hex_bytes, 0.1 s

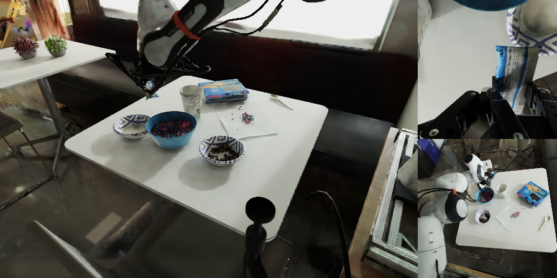R -217 386 873, -23 92 33, -89 -6 -46, 35. Camera 525, 0 57 82, 100 0 0

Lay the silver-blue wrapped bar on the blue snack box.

7786D8789812822842FFF
